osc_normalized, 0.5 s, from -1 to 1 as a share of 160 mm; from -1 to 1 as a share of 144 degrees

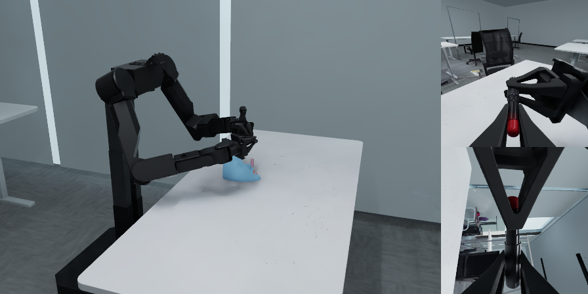R 532 -6 219, 60 78 18, -15 -11 98, 16. L 501 33 220, 61 -80 0, -79 -61 2, 12. Camera 977 -1675 814, -31 88 -34, 94 34 0

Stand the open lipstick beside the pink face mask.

[0.001, 0.007, -0.013, -0.002, 0.002, 0.000, 1.00, 0.000, 0.001, -0.007, -0.182, 0.233, 0.001, 0.86]
